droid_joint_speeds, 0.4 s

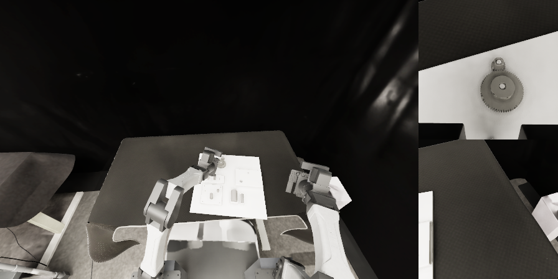R joints -23 66 54 -28 -3 -2, 299 -372 163, 72 -26 -64, -33 -94 0, 74. L joints -27 123 86 -4 0 0, 493 4 34, 68 -34 -66, -45 -89 -1, 11. Camera -58 20 865, 70 0 -72, -2 -100 -2

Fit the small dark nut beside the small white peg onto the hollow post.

[0.00, 0.00, 0.00, 0.00, 0.00, 0.00, 0.00, 0.00, 0.00, 0.09, -0.07, 0.00, 0.01, 0.60]
